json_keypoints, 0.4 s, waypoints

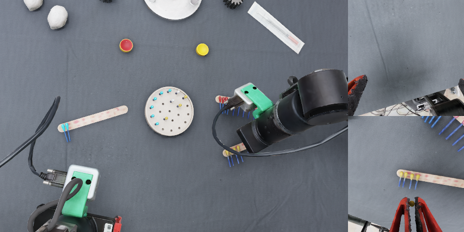R 311 -119 82, -21 5 -98, 41 -90 -14, 4. L 198 193 122, 11 -23 -97, -23 -95 20, 99. Camera 300 191 719, 9 -24 -97, -3 -97 24
{"right": {"points": [336.1, -125.3, 199.5, 305.5, -108.1, 84.1, 315.6, -130.1, 80.8]}, "left": {"points": [184.9, 220.5, 237.7, 184.5, 136.4, 133.3, 212.2, 250.1, 109.8]}}

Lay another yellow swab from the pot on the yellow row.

{"right": {"points": [349.0, -140.6, 155.9, 301.4, -132.2, 45.6, 308.3, -150.8, 43.0]}}
